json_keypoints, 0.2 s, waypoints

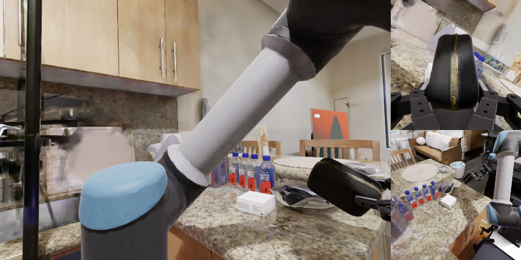R 489 -187 135, 12 99 -1, 88 -10 47, 56. Camera -94 -283 280, 63 78 2, 78 -63 -4
{"arm": {"points": [474.0, -306.2, 135.3, 455.3, -183.2, 116.9, 521.7, -191.0, 152.3]}}

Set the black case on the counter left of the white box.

{"arm": {"points": [472.1, -302.7, 150.0, 469.6, -181.6, 144.5, 503.4, -185.6, 154.6]}}
